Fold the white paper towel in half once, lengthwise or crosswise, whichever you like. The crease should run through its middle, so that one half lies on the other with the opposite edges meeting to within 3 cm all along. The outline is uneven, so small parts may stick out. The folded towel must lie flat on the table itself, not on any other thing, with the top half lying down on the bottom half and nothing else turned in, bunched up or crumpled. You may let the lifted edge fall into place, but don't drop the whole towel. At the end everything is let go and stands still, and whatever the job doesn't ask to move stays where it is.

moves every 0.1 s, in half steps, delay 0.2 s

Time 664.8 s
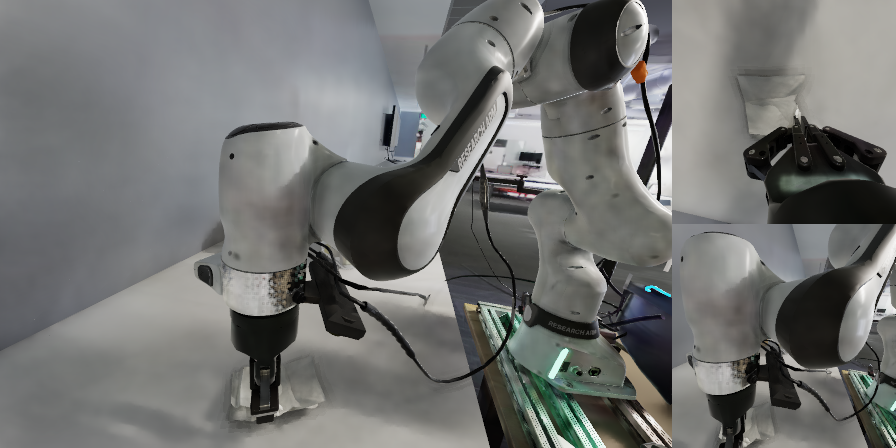C518 R485587315500600500523500403009e578467367

R503494501
R503496501
R503498501
hold
hold
hold
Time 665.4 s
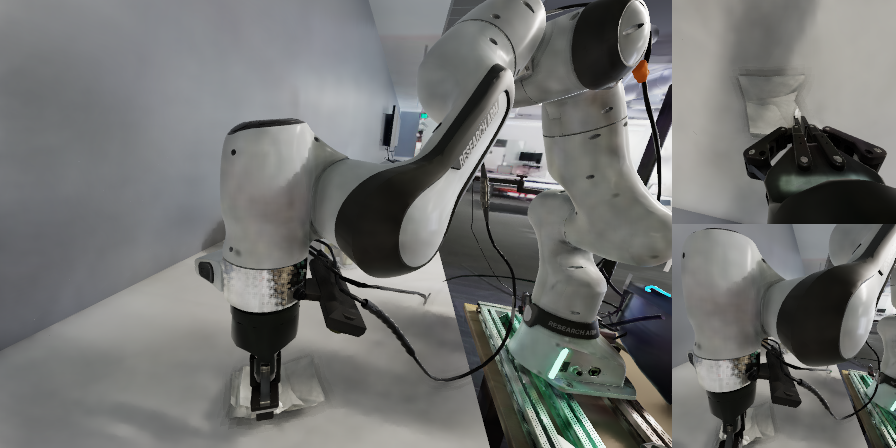C518 R485587315500600500523500403009e579467367

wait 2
R503500496499500498538
R503500494499500498538
R504488486499500498535
R505476477499500498526
R508444468499500498517
R510414465499500498508
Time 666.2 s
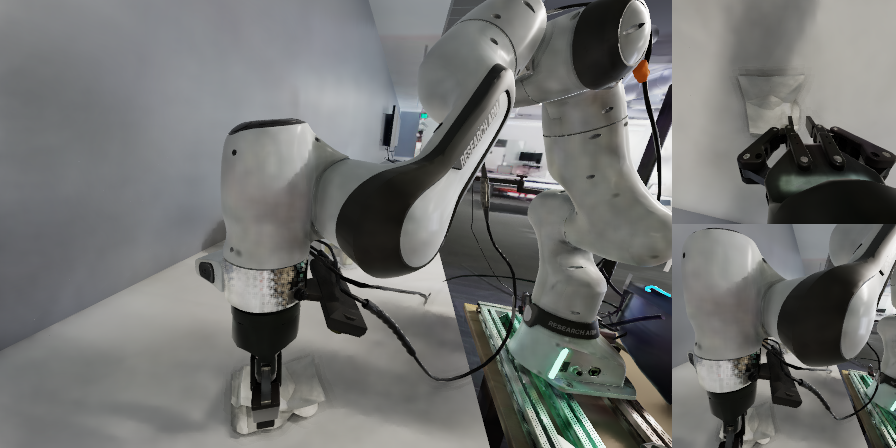C518 R485586315500600500523500403033e580466367

R509380467
R510358472
R510390481
R508434486497500495500
R508476489498500492500
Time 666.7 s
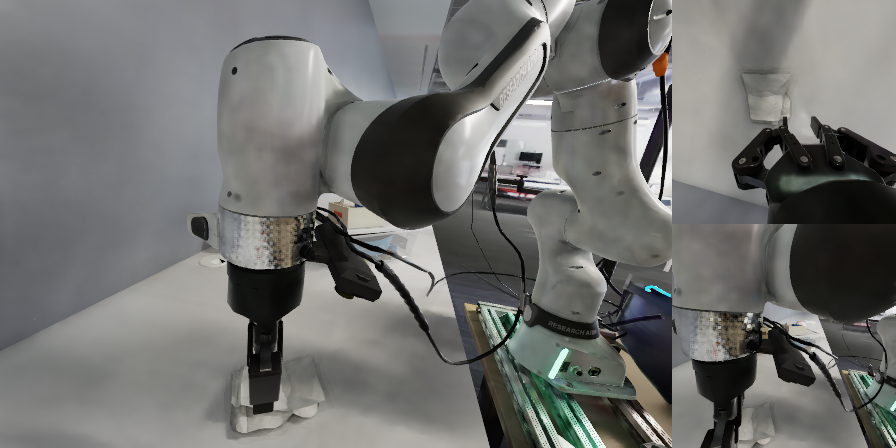C518 R485570311497600501524502403046e585462366

R508502489497500490500
R505508488495500491500
R504506486495500491500
R500504488496498493500
R497502490
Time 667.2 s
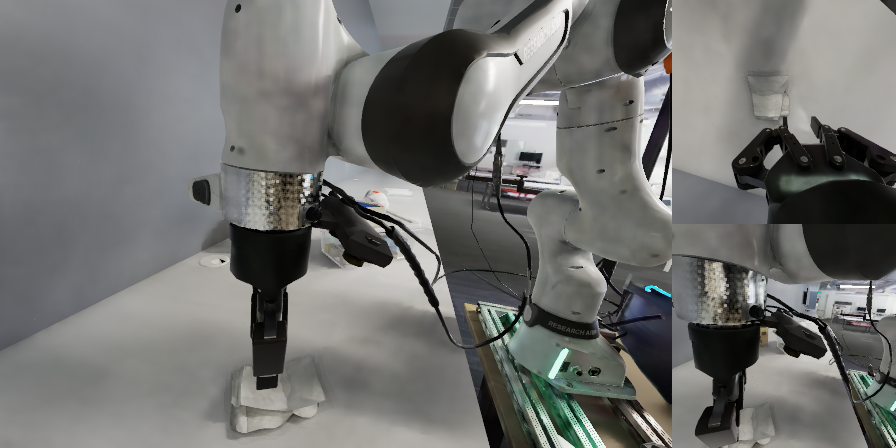C518 R487564311498600502523502403046e588460366

R495500491
R495500496
hold
hold
hold
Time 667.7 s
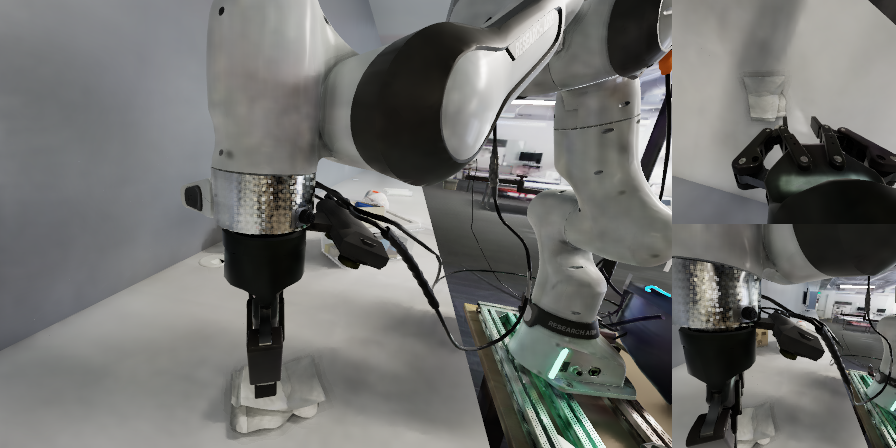C518 R487564309501600500523500403046e586461366

R502498504
R502498504
R502498504
hold
hold
hold
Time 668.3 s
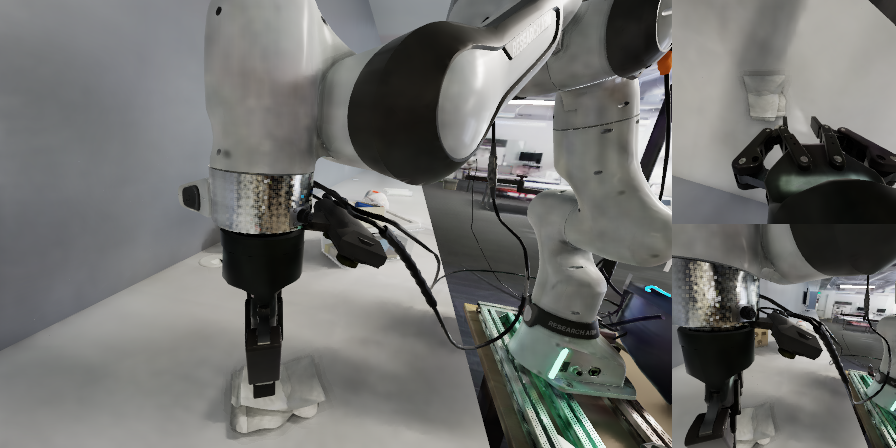C518 R486564309501600500524500403046e586461366

hold
hold
hold
hold
hold
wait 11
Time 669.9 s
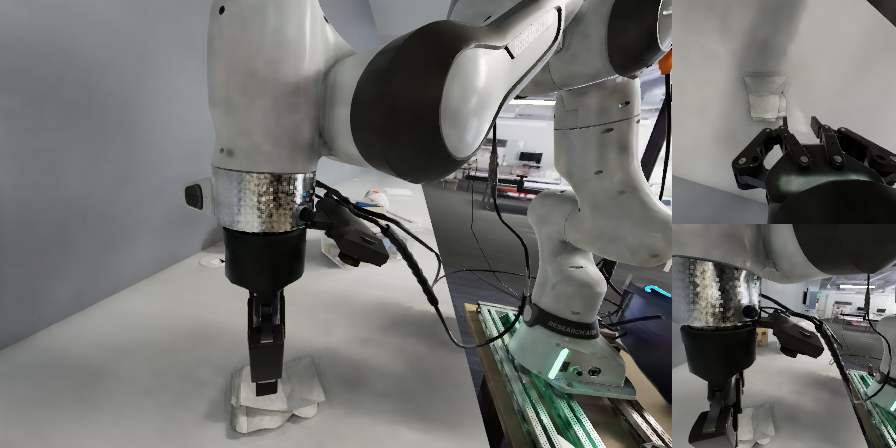C518 R487564309501600500524500403046e586461366

done
